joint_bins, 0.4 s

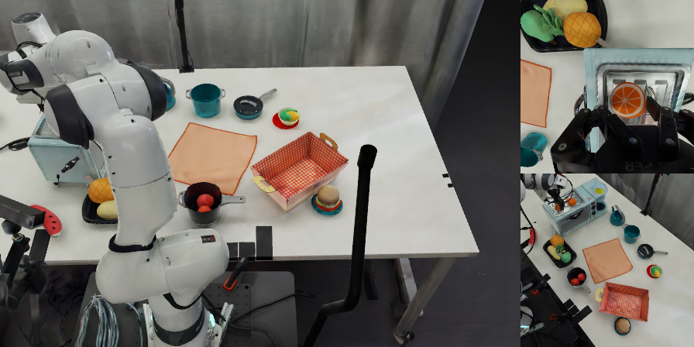R joints 16 27 20 -92 -11 120 42, 575 379 230, 2 2 -100, 5 100 2, 64. Camera -450 -179 1157, 65 -1 -76, -2 -100 0

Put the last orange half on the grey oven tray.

128 117 130 148 133 99 125 185
